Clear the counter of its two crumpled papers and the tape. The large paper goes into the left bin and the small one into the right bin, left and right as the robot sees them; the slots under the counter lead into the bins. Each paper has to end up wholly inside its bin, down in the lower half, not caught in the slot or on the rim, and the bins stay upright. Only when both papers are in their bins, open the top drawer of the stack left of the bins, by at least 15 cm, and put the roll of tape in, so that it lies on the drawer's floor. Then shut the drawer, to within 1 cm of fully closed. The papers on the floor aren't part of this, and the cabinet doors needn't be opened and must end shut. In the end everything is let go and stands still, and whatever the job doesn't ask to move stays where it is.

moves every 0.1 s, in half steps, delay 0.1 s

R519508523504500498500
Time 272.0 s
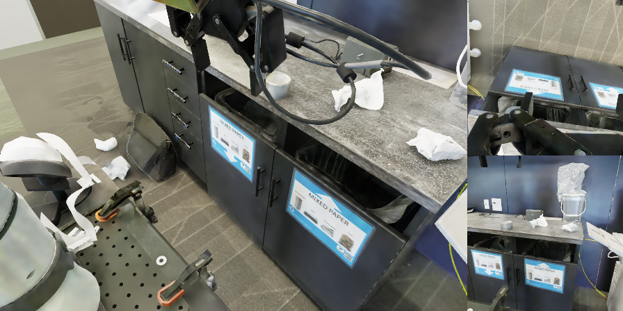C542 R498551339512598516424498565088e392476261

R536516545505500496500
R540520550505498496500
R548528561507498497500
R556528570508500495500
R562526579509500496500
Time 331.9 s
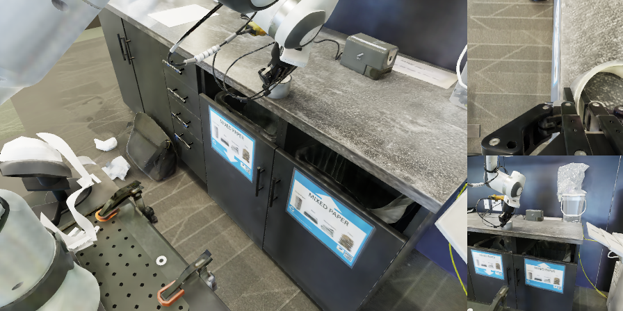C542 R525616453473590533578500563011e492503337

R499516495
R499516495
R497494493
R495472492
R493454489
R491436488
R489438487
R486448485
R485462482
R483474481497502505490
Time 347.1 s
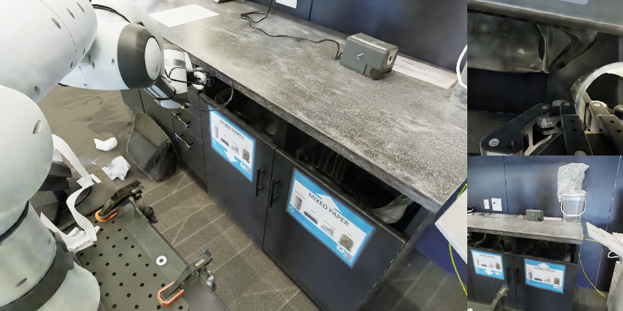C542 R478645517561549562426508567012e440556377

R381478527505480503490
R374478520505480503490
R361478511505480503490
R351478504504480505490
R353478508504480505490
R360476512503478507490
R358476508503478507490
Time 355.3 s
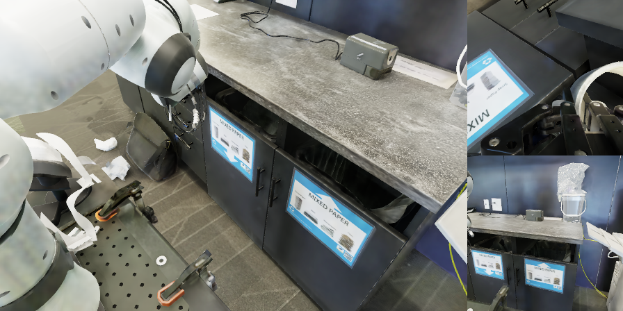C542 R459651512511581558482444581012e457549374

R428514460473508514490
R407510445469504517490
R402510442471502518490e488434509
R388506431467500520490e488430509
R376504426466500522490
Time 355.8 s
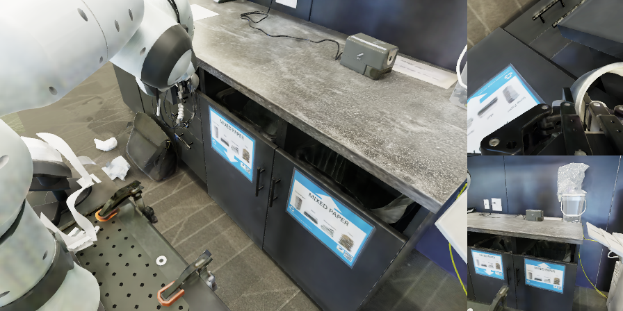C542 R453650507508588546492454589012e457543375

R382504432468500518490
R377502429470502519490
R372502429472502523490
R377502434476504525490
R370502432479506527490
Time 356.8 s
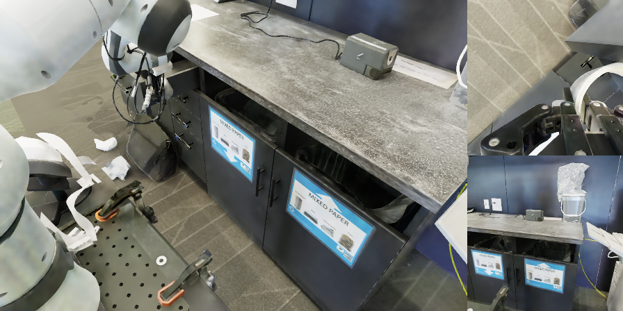C542 R427649488492597522507478597012e458529374

R368494440497520533490
R368492440501524533490
R377492448504522533490
R376490447506524534490
R375488449505524535490
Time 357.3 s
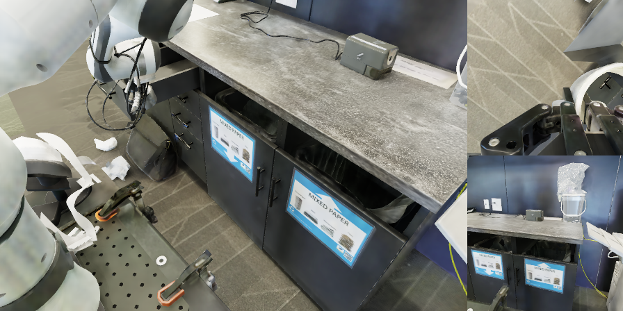C542 R412649477480595522521482596012e460524373

R385486455504524533490
R383482454504524533490e469470505
R383480454504526533490e462468505
R394480463504524528490
R438472475505518519490
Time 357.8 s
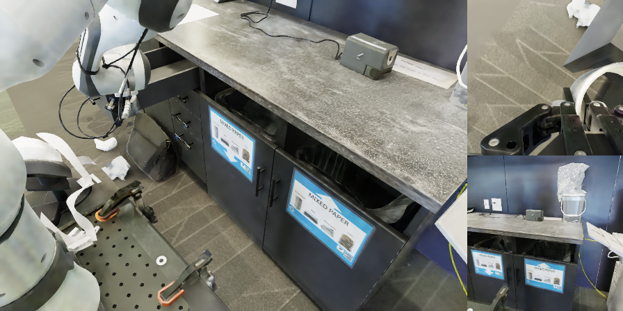C542 R398649467467591526535486593012e460520372

R476466490503512514490
R506462501504510509490
R519466507503510507490
R527472505501510505490
R529482499500508504490
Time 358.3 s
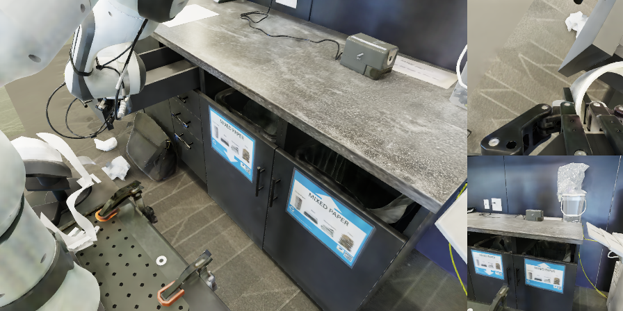C542 R396644466464588530538485591012e461517370

R527492493498506503490
R528500489496506502490
R530504485495506501490
R530506485495506501490
R530506485495506501490
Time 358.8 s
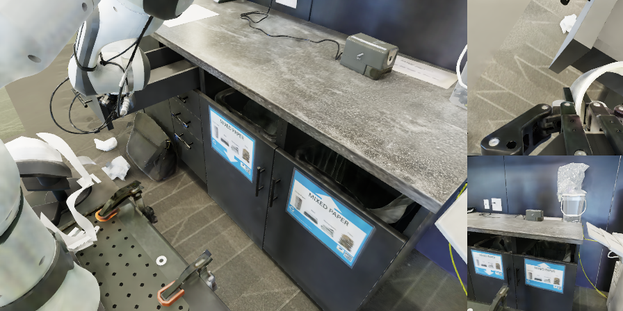C542 R399641466463588531539484591012e464516369

R524506484495506501490
R519508483493506500490
R514510485493506500490
R511512486494504499490
R511512486494506499490
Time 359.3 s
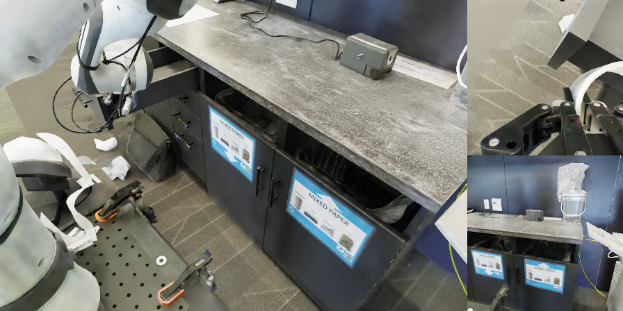C542 R401640466463587531539484591012e465515368

R513512487494506499490
R513512489494504499490
R511510493
R507506497
R503504499
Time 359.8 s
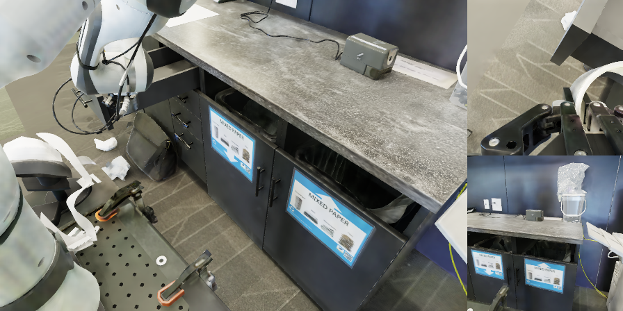C542 R402641464463588530541487590012e465514368

hold
hold
hold
hold
hold
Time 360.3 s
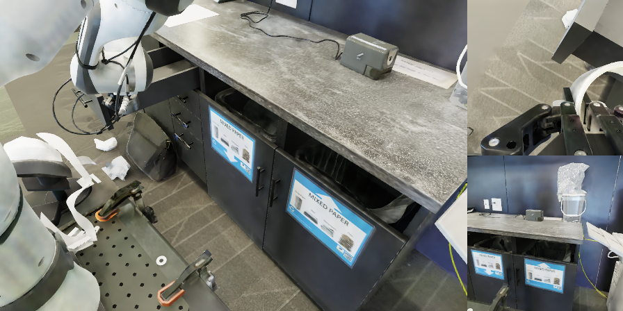C542 R402641464464588529541487590012e464514368

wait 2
R503474523502508501490
R505448543502516501490
R504420572501526503490
R497400591501532503490
R481420598498534503490
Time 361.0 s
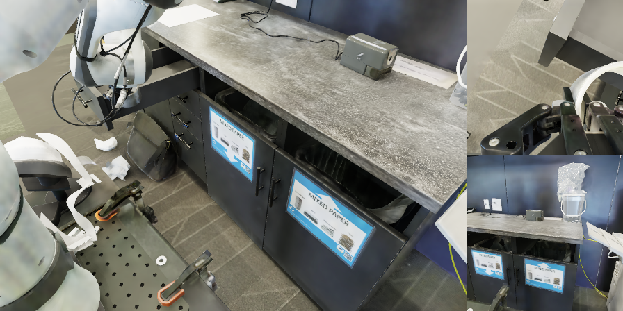C542 R404633472466588534548486586012e461511368

R468448597498532503490
R460476590498530503490
R457504591498528503490e418536540
R458518594498528503490e413550541
R457526596498526503490
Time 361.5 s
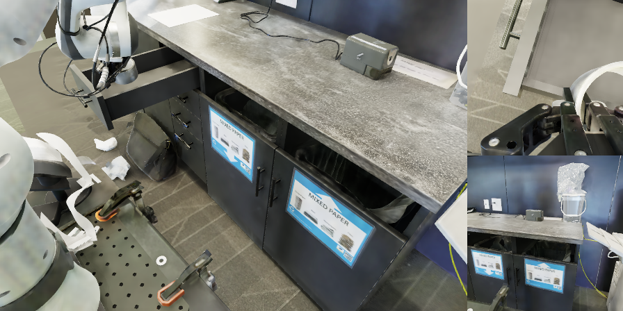C542 R397624488472588538562486577012e450510372

R456542597500524504490
R460560595500524504490
R467572590500524504490e422618537
R478596576500520504490e430628531
R485612561500514504490
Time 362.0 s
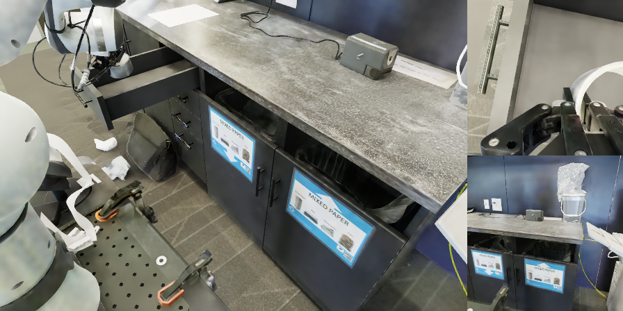C542 R389628502476588541571487569012e436520377

R492610544501508503490
R501612533501506503490
R510606527
R512596523
R510580518e473592498
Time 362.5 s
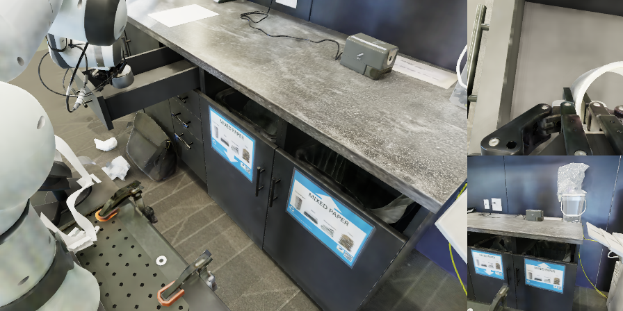C542 R386642507476588542573488567012e429535379

R510570515e474580496
R508562510
R508558507
R511554502
R516556500
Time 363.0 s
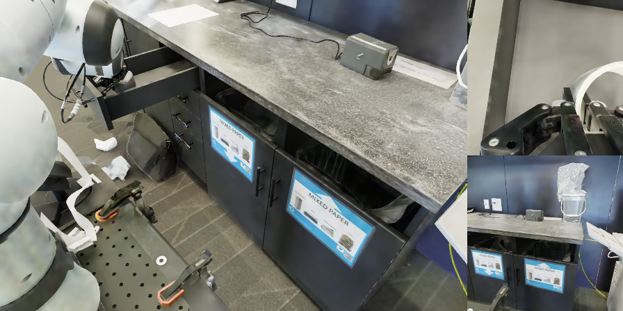C542 R385647509476587542573488567012e425543379

R517556499
R515556498
R514556497
R514552497
R514546497
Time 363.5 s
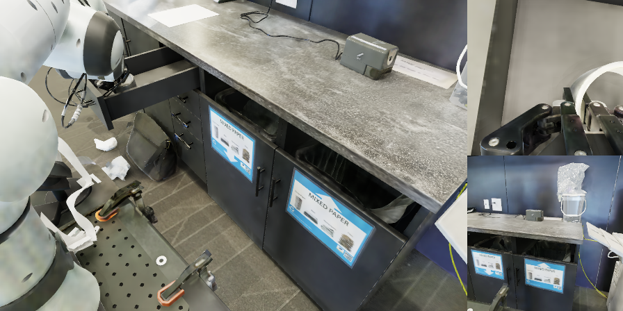C542 R385651509476587542573487567012e424547379

R515542495
R515538495497502501518
R516538493497502501518
R516536493497502501518
R513534494499502502510
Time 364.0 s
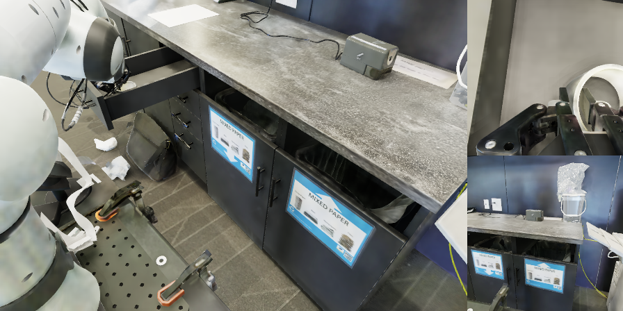C542 R386652509476588542573487567029e424550378

R510526494
R508514498
R503502502
R501494503
R497492501
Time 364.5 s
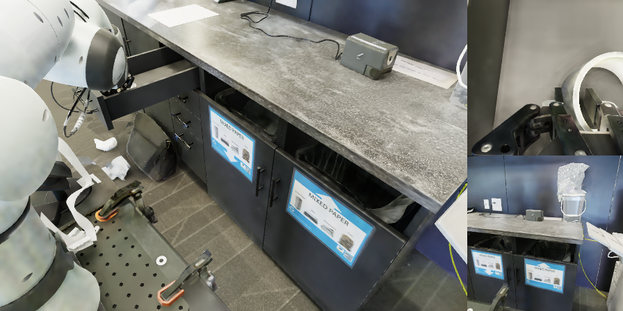C542 R388656509477588542574488566030e424553378

R496494500
R497498498
hold
hold
hold
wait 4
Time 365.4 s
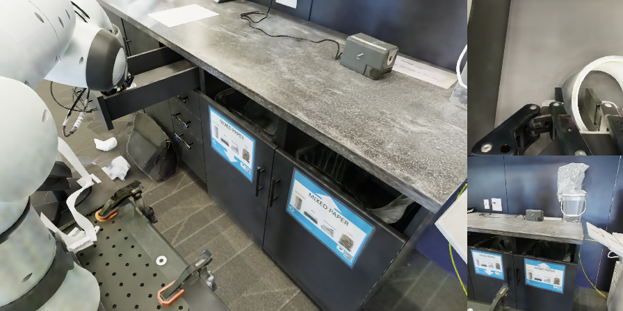C542 R387656509476587543574488566030e424553378

hold
hold
R503496499
R503496499
R503496499
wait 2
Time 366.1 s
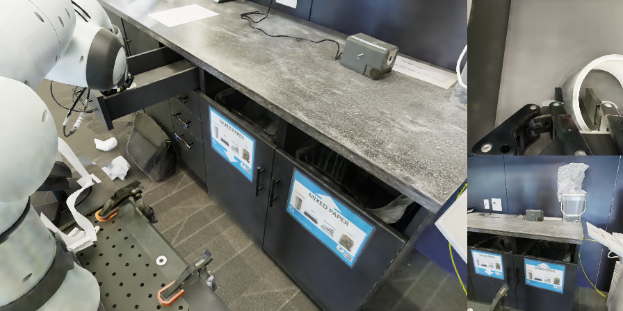C542 R387656509476587542574488566030e424553378

hold
hold
hold
hold
R505472496
R507444492
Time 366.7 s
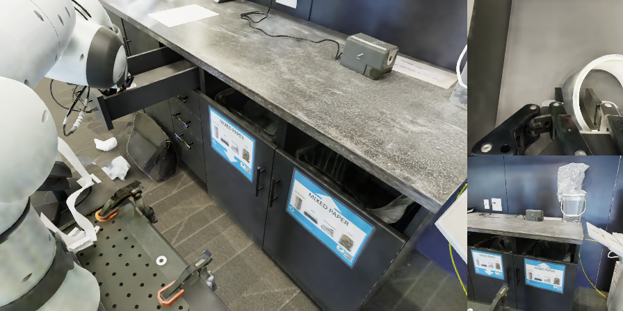C542 R387655509476587542574488566030e425549378

R511414486499496497500
R514396476498494496500
R509396461498480492500
R501406447499466490500
R492420439501456487532
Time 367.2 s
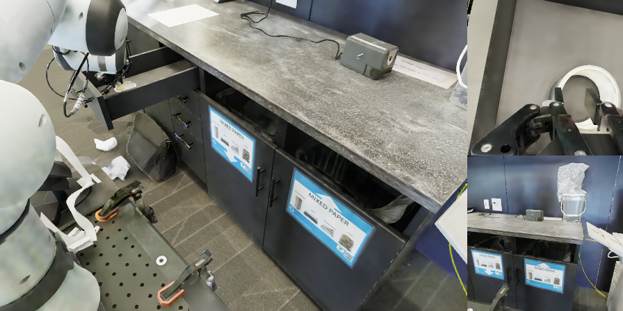C542 R389639508475587542568484572030e430534379

R488430435499450486532e539396486
R487440436500448484530
R485444435500446484520
R484458432500446484511
R487472432500446484500
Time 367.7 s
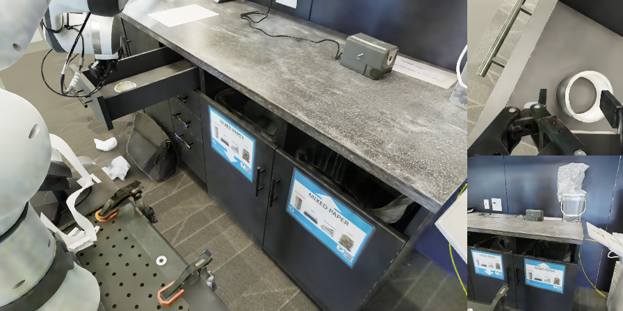C542 R386628498471589536539477589062e437519377

R488484430500446484500
R490492431500446484500
R488494435502448485500
R488492437502448485500
R489490440503448483500
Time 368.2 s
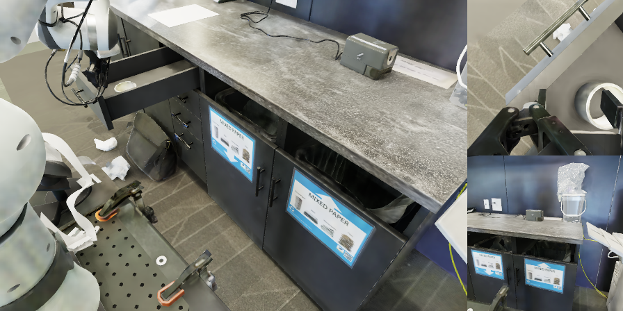C542 R383627485469591527504473596062e442511374

R491488441503448483500
R492486444503448483500
R492486447503448483500
R494486448503448483500
R494486448505448484500e500466484
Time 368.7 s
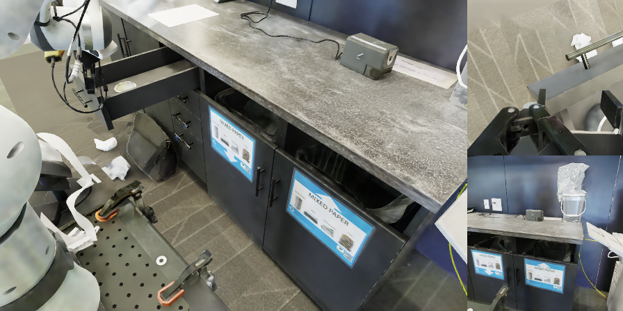C542 R381627472471594519468472591062e445506372

R494508452504452486500e495480492
R494528455504454486500
R499548474502470489500
R503556495502484492500
R503554514503494495500
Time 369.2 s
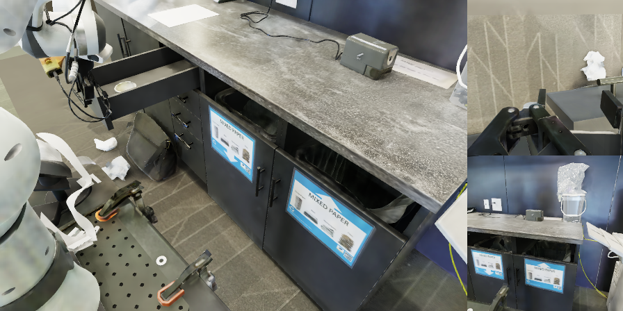C542 R380632461474596512444475579062e445504371

R495546527
R490542533
R489536538506500501500
R490532541506500501500
R491528543506502501500
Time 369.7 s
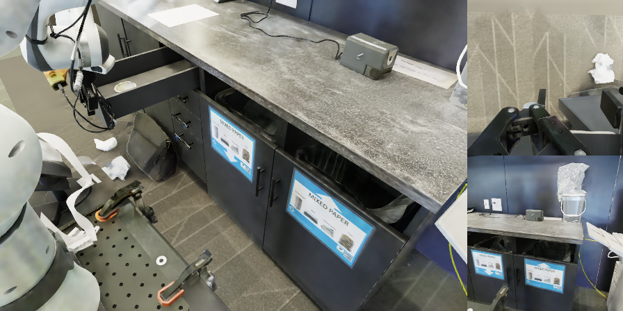C542 R380639458474596510442476578062e444507372

R490528545506502501500
R490528545506502501500
R489528547506502501500
R490524545506502501500
R490518545507502500500
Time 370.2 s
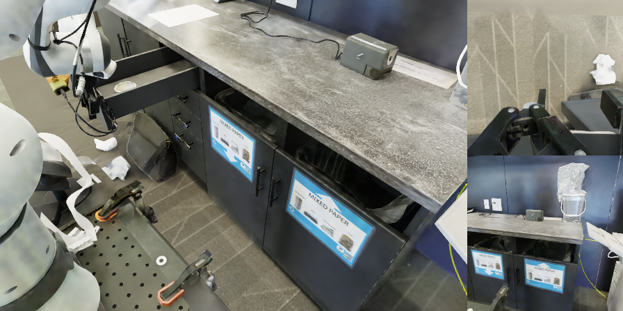C542 R380642458474596510442476578062e444509373

R491514546507502500500
R491510546507502500500
R491508543506502501500
R491508543506502501500
R493508540506502501500
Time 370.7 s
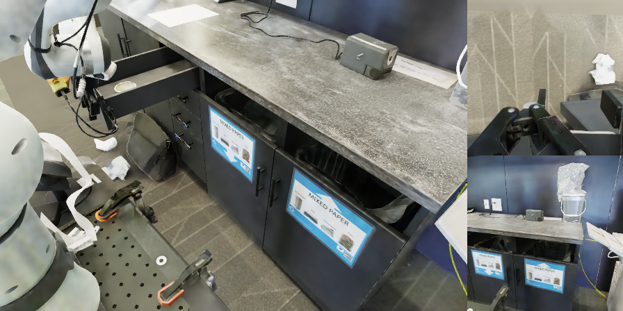C542 R379643459474596511442476578062e443511374

R496502537506502501500
R502496532
R506492522
R505492512
R503494502
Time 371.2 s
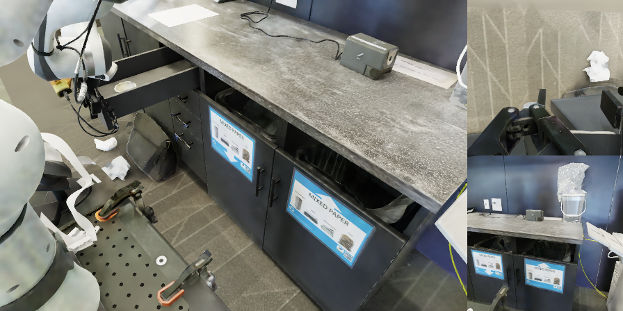C542 R379644465474595514443473578062e442514375

R502496497
R501498494
R500498493
R500498493
R501498494
R501498494
R500498493
R501498494
R501498494
R500496496
R502496497
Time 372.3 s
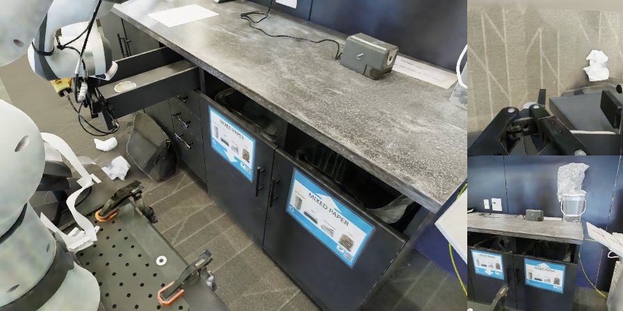C542 R379644464474596514443473577062e443514375

R502496497
R501496498
R501496498
R521496512
R539496528
R560500545505502496500
R571506561509504493500
R556510554507502492500
R569516569514504488500
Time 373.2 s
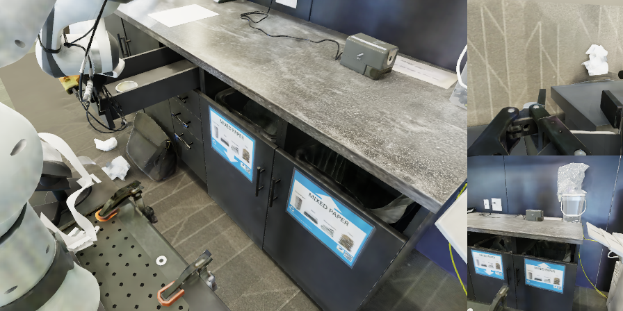C542 R386643468475596516442472577062e444514374

R579520579519506483500
R578524581521506484500
R582526586523510481500
R582526589524514479500e456536516
R574526583523514481500
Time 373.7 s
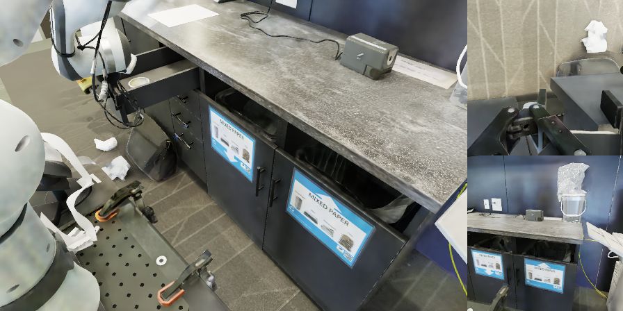C542 R399644478484595526440470574062e442515375

R574524586524518479500
R576522587523520477500
R564522580521518480500
R568520582520516477500
R569520583523516477500
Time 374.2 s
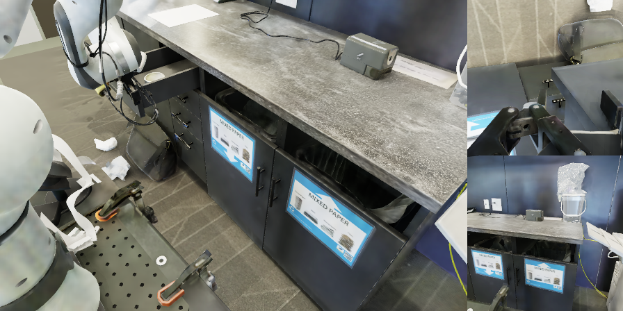C542 R412645488499593537443469576062e435517377

R560518575520514477500
R566516577522510476500
R569514580523504474500
R558512571522502478500
R564510576524498475500e466574510
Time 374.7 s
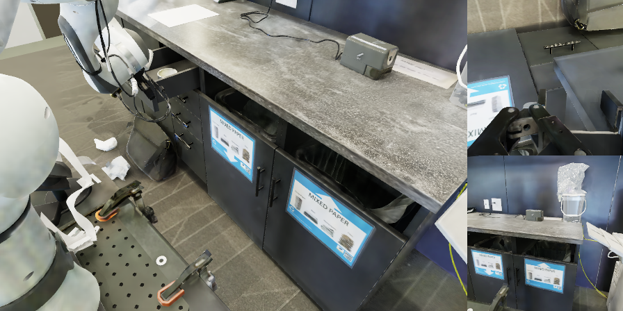C542 R424645498515588546442470576062e428523378

R568508578524496472500
R551508567520496477500
R551504570522494476500
R551500575523492474500
R536502565519492479500
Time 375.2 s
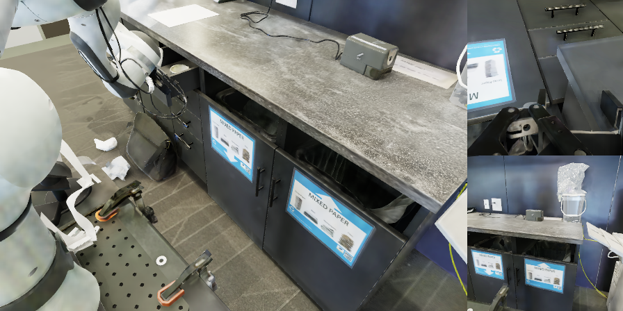C542 R437644506527580554437472572062e425530379

R540498570520492477500
R541494576524490475500
R526496566521492480500
R527492572522490478500
R528490575523488477500
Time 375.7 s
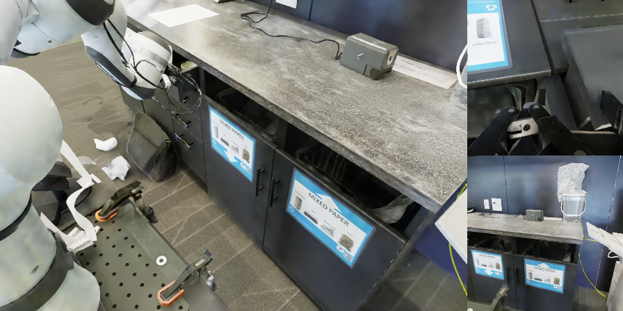C542 R449642515536571561432475569062e426540379

R513494564520490482500
R520496563520492482500
R528496563519492483500
R539500551515496486500
R545502541512498491500
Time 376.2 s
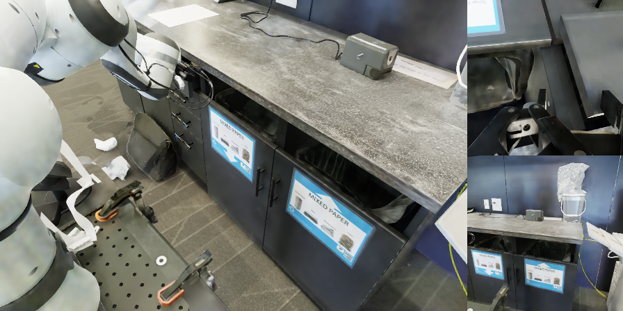C542 R459639523542562567429477566062e431550378

R528504528509498493500
R521508515507500497500
R515512506
R508514502503500499500
R501512503
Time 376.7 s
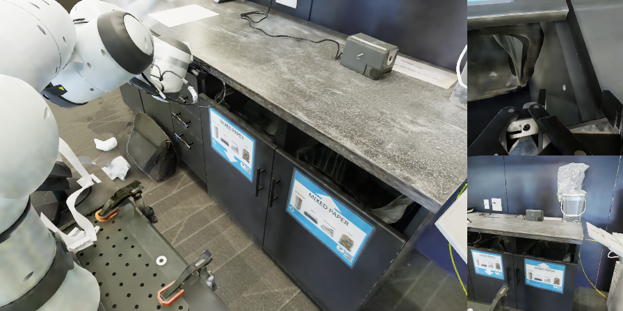C542 R469638525544558568429476567062e438559376

R500500500
hold
R498500499
R498500496
R498500496
R498500496e492488505
R490498501
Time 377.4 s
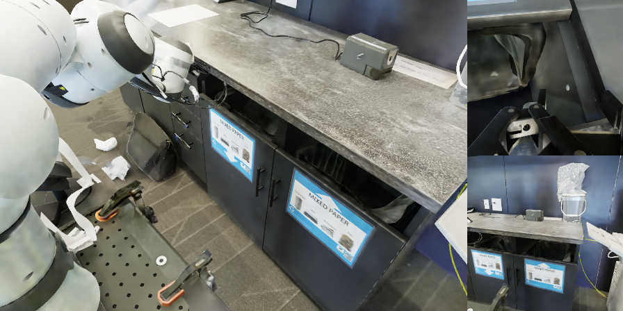C542 R470639524545558568430476567062e438559376

R484494504
R482494503
R482494503
R482494503
R484496504
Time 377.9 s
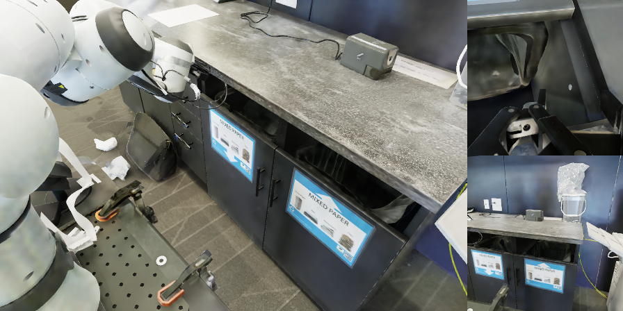C542 R470638524545558568430476567062e438558377

R489498503
R495502501
hold
hold
hold
R486508485497500501526
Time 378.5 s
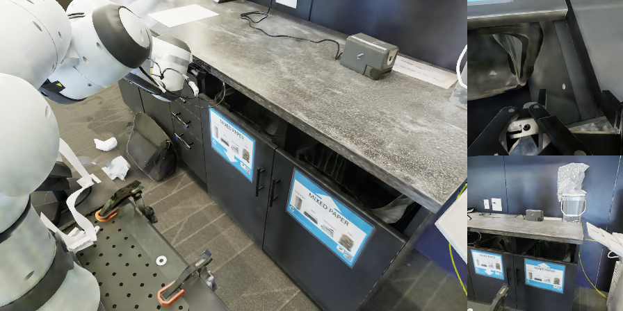C542 R468638525545558568429476566062e436556377

R476510474497500501526
R468512464497500501524
R468514460497502501515
R470516461496504500505
R475520464495504501500
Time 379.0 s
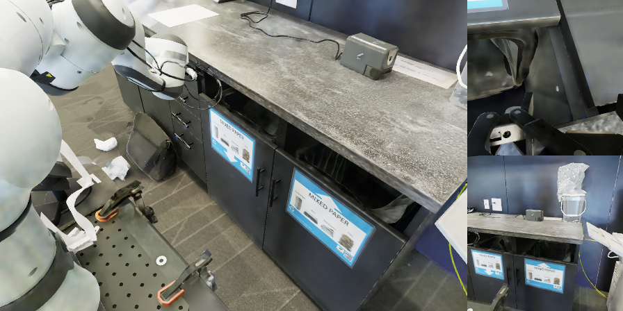C542 R463637522543557570428475565088e431551378

R477520468495504501500
R480522472
R480522474
R479522476
R480520479
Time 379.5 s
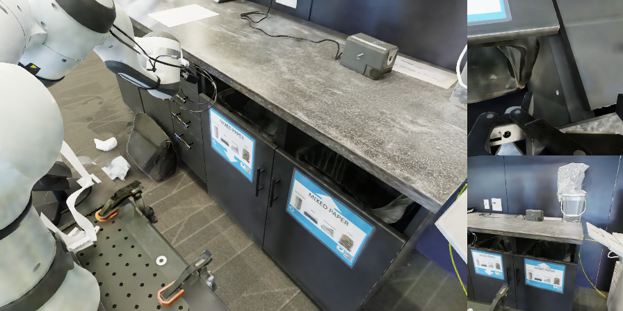C542 R460638519544557569430475566088e425547379

R485518482
R488518486
R491516488
R492516490
R492516490
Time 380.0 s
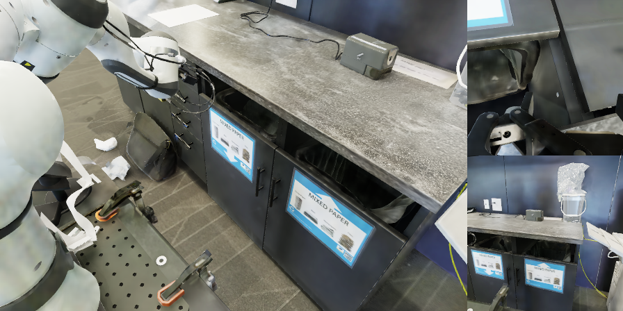C542 R460638518544558568430475567088e423545379

R489518491
R491516492
R491512495
R497508498
R498506499
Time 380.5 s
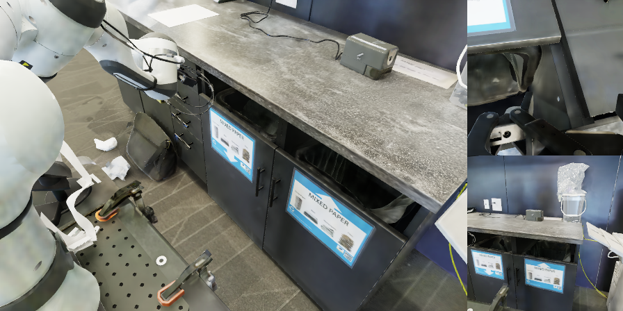C542 R458640517544558568429476567088e422545379

hold
hold
hold
hold
hold
